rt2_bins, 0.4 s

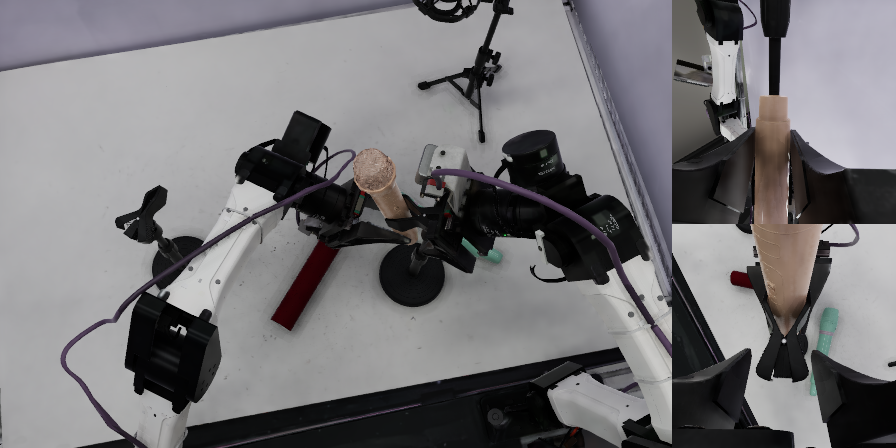R 253 -150 286, 36 69 -63, 87 -49 -5, 63. L 276 -118 232, -47 -79 -39, 87 -50 -2, 32. Camera 13 27 1137, 30 -6 -95, -20 -98 0

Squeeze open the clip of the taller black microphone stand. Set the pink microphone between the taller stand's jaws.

0 129 128 128 127 128 128 78 128 128 128 128 128 128 255
